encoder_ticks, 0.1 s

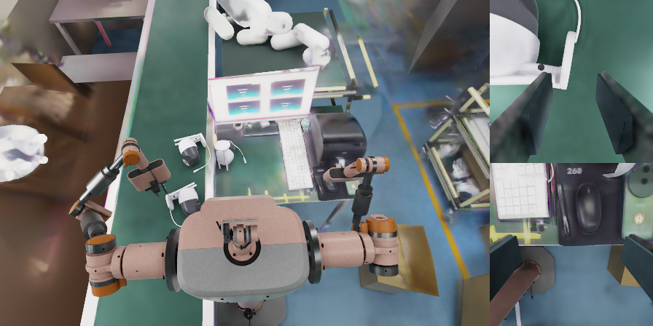R joints 120 -73 -79 -121 21 136 0, 371 -419 194, 29 1 -96, -1 -100 -1, 78. L joints -127 -56 130 -124 -75 119 86, 342 347 228, -22 -13 -97, -40 92 -3, 32. Camera -160 -15 1309, 50 0 -87, -5 -100 -3
3410,1222,1154,671,2282,3592,2051,78,602,1411,3527,638,1191,3405,3032,32

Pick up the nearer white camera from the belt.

3410,1222,1154,671,2282,3592,2051,78,597,1419,3537,627,1162,3399,3095,31
